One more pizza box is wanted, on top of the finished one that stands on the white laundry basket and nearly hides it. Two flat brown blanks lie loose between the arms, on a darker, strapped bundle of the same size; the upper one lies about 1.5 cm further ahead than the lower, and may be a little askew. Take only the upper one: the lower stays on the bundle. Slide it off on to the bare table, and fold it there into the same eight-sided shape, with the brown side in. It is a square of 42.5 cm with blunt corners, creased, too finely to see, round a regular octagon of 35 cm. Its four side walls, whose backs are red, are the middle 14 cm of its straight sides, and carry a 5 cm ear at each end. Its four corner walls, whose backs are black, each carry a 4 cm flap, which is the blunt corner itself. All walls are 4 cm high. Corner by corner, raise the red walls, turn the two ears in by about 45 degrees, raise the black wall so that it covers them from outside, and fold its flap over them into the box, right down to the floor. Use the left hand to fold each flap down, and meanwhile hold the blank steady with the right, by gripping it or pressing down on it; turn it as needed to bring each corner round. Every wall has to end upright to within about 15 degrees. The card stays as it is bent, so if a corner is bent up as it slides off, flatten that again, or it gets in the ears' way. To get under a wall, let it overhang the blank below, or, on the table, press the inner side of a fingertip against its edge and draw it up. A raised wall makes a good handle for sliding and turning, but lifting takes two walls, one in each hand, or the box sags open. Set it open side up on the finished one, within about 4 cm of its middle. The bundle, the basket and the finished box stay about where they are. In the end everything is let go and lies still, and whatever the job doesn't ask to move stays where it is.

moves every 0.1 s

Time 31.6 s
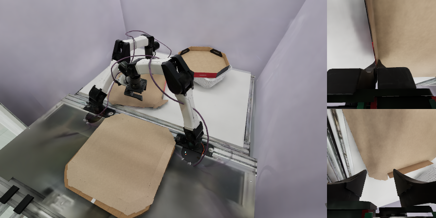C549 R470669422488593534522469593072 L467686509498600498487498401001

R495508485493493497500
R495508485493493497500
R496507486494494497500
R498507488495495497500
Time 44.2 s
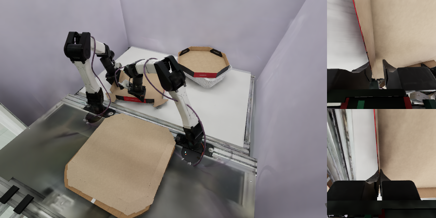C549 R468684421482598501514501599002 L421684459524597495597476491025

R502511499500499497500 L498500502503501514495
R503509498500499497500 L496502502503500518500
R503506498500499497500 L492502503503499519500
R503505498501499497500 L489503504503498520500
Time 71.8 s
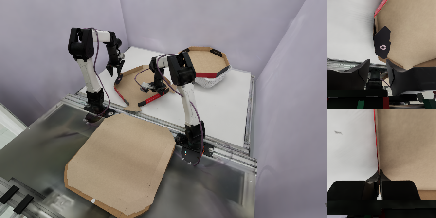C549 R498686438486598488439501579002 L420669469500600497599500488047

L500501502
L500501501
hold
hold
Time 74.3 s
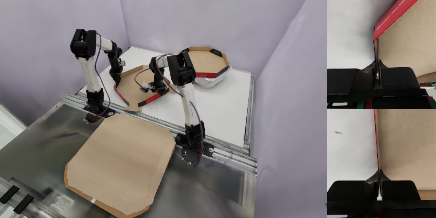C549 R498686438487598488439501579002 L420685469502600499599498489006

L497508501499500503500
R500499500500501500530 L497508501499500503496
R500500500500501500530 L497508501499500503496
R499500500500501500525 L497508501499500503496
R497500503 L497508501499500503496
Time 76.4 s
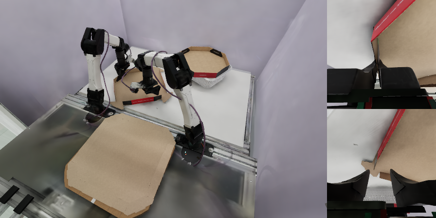C549 R488673430500600497438502579056 L423685488497600500583503445006

R504495501502501498500 L528495528498533498495
R504495501 L530495524497533498495
R503495501 L532495523497533498495
R502496500 L535495520496533498496
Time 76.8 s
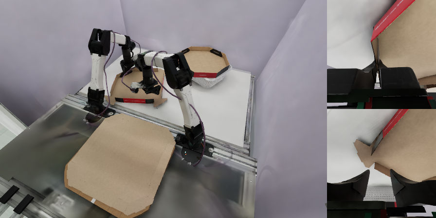C549 R489673430501600498439502579056 L430685499497600501564503423006

R501496500 L537495517496533498496
R501498500 L538495513496533498495
L539496510495533498495
L540496506495533499495
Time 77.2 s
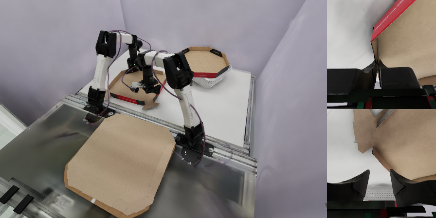C549 R489672430501600499439502579056 L440685506497600503539504408006

L541496504495533499495
L542496500494533499495
L543496498494533499496
R499504500 L541496495494531499495
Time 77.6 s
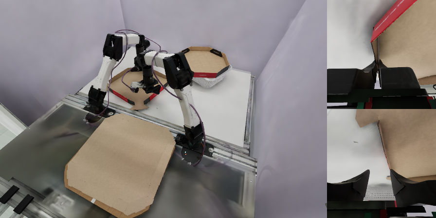C549 R489672430501600499439502579056 L452685511497600503510504401006

R500506500 L536496491494528499495
R500507500 L530496489494524499495
R499507501 L521496488494517499495
R498506503 L518498488494510498495
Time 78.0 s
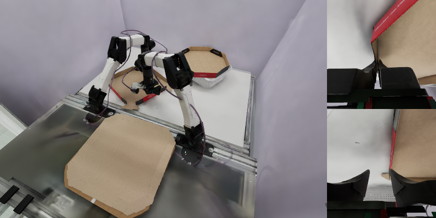C549 R490673429502600498439503579056 L460685512497600504490503401006

R497506503 L516499488494506498495
R497506503 L518499488494504498496
R498506503 L519500487494504498496
R497506503 L520501486494503498496
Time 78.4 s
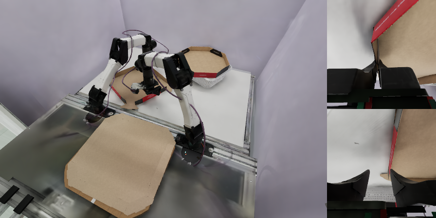C549 R489674429502600498439503579056 L462685512496600503488503401006

R498506503 L519501485494502498495
R498506503 L519502485494502498495
R498506503 L516502484494501498495
R498505503 L514502484494501497495
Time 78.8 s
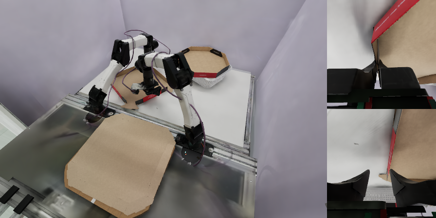C549 R489674429502600498439503579056 L464685512496600503486503401006

R498504503 L512502484494500497495
R498504503 L511502485494500497495
R498504503 L511502485494500497495
R498504502 L511502485494500497495
R499503502 L511502486495500497495
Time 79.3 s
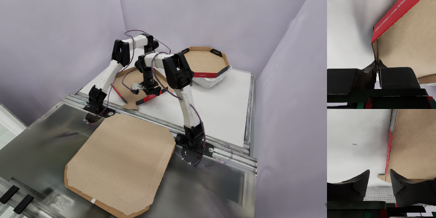C549 R489675430501600499439502579056 L465685512496600503486502401006

R499502501 L509502488495500498495
R500502500 L505502491496500498495
R500502500 L502502495497499498495
R500502500 L500502497
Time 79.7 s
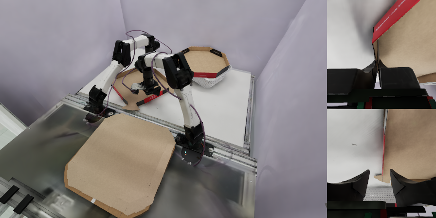C549 R489675430501600499439501579056 L467685510497600500485500401006

R500502500 L500502497
R500502499 L500502498
L500502498
L500502497
L500501498
L500501498
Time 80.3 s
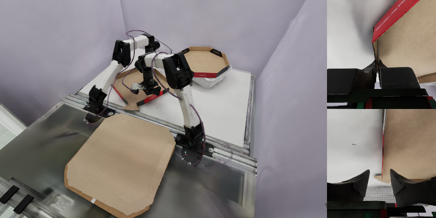C549 R489675430501600499439501579056 L467685509497600500485500401006

L500501498
L500501498
L500501499
hold
hold
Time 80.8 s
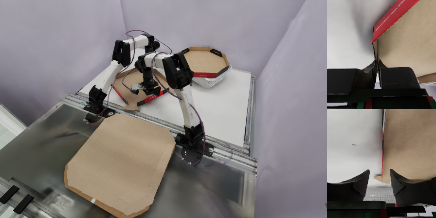C549 R489675430501600499439502579056 L467685509498600500485499401006

hold
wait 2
R497513503500502500500 L500501499499500500519
R494526505 L500501499499500500519
R495533505 L499501499500500500533
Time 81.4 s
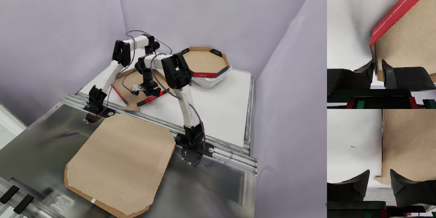C549 R489678430502600498439503579056 L469686507501600496486496401023

R496533504 L494498505503501504518
R497518505502502502485 L488486509505501504522
R495506506503502503485 L486473512506501504511
R495499506503502502472 L476465510507501503508
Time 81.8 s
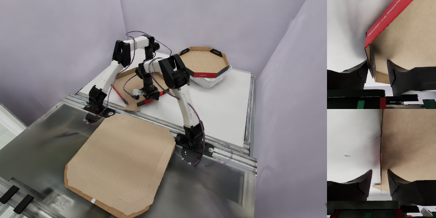C549 R489687431502600497440504580040 L468686506501600493487493401050

R496498504503502502482 L467458507507502503500
R498498503502502501488 L463463505506502504500
R498498503502502501487 L465458506508494501500
R499498502501501501488 L468458503508486499500
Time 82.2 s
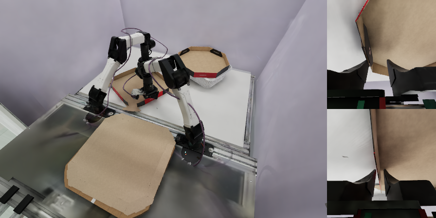C549 R488687431502600499441502581018 L459680503499599490490490401050

R499498501501501501479 L466466494506479499500
R500498501500500500487 L466471491505475499500
R499498500500500500493 L467476491505472497506
R500498500 L468480490504471497506
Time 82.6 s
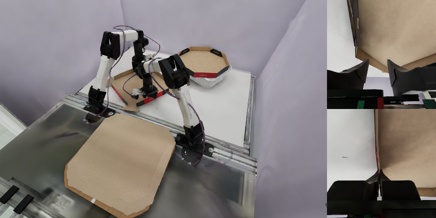C549 R488687431502600499441502581002 L449676496500599486513486402054

R499498501 L468483491505470497506
R499498501 L469484493505470496500
R500498501 L470485493506471496500
R499498501 L470485493506471496500
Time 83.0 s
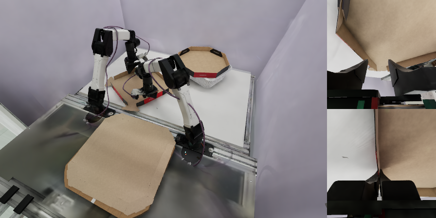C549 R488687431502600499441502581002 L438675489506598483541483411057

R499497501 L470486493506471497500
R499496501 L471487493505471497500
R499496501 L470488493505471497506
R499497501 L469489492505471497506
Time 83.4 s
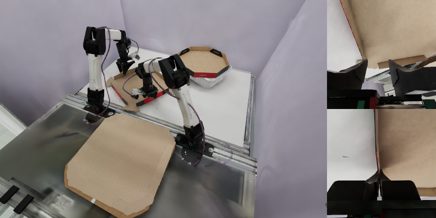C549 R488686431502600499441502581002 L429674483512598483565479427061

R499497501 L469490492504472498506
R499498501 L469490492504472498500
R499498501 L469491492504472498500
L468492490504472499500
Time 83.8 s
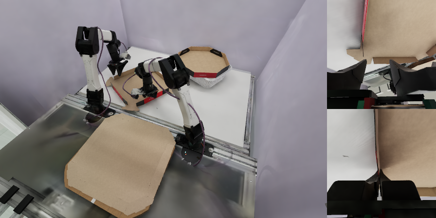C549 R488686431502600499441502581002 L419673477519597484583476450064

L477491497505480500500
L480493498505482500500
L482495499505484500500
L481497494504484500500
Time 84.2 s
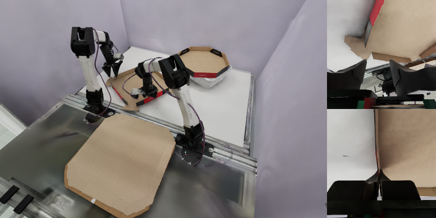C549 R488686431502600499441502581002 L414673472523596486591473468064

L483495499505488501500
L486495502506490502506
L489497502506492502506
L489499500505492502500
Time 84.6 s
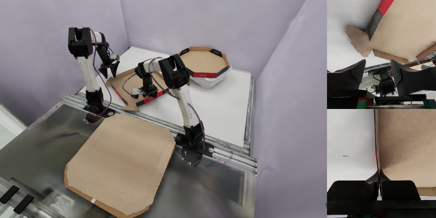C549 R488686431502600499441502581002 L411673470525596487594472478070

L488498500505492502500
L487497502506492502500
L488498503506493502500
L488498502506493502500
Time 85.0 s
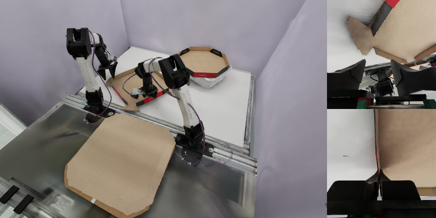C549 R488686431502600499441502581002 L409674468527596488595472486070

L489497504506495502500
L491497505506497503500
L493496507507499503500
L494496507506500503500
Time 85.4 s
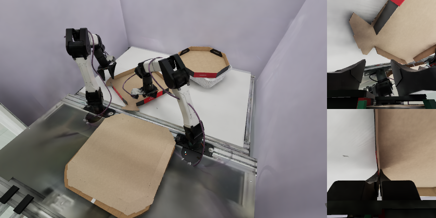C549 R488686431502600499441502581002 L408674467528596489595471489070

L494495507506500503500
L494495507506500503500
L494496507506500503500
L494497505504500503500
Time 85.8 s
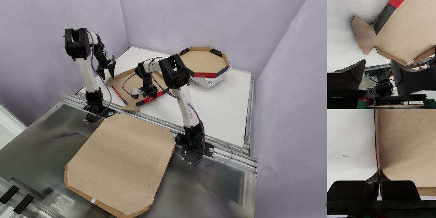C549 R488686431502600499441502581002 L408673468527596494595472488070

L495500503502500503500
L496502501
L497502500
L498502499
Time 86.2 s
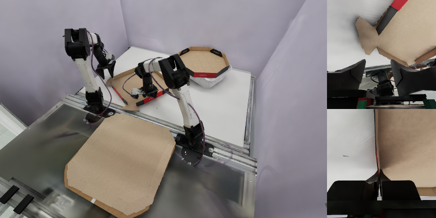C549 R488686431502600499441502581002 L407673469525597495596474488070

hold
hold
hold
hold
L511505509
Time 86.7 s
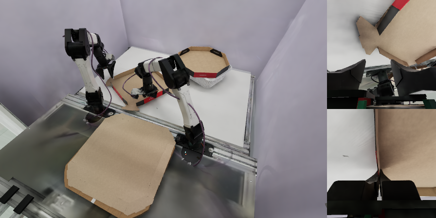C549 R488686431502600499441502581002 L407673469524597495596475488070

L522509519499501499500
L523510520
L523521519
L520529514
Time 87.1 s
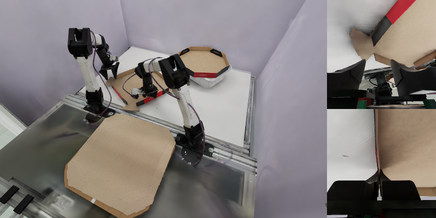C549 R488686431502600499441502581002 L411677472524597492596475487070

L515536510
L513543505
L509531505
L505518508
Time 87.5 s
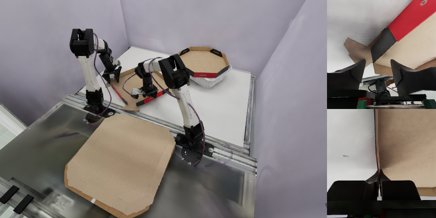C549 R488686431502600499441502581002 L413686472524597492596475489070

L500500500500500500500
hold
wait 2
L495495494502501506507
L491489488504502512507
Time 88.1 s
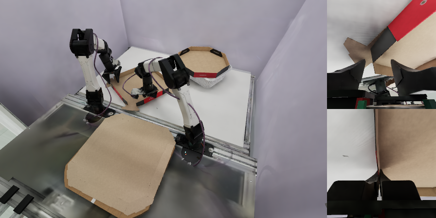C549 R488686431502600499441502581002 L413686472524597492596476489071

L491491474505501519511
L495494465506501522506
L499498469505501519505
L504505476503499513500
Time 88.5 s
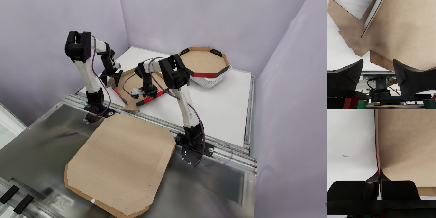C549 R488686431502600499441502581002 L412684460504600496599495484082

L510511484503497507500
L523510493502497504500
L533504502502498502500
L540498516504498501500
